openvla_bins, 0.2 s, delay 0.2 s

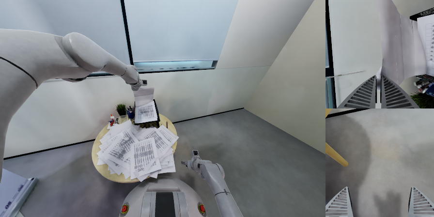R 231 474 802, -2 43 90, 100 3 1, 119. L -255 -207 890, -21 -6 98, 10 99 8, 8. Base. Camera 756, 2 -82 -58

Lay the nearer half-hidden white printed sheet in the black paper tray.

128 128 128 128 128 128 252 128 140 127 127 128 129 10 128 128 128
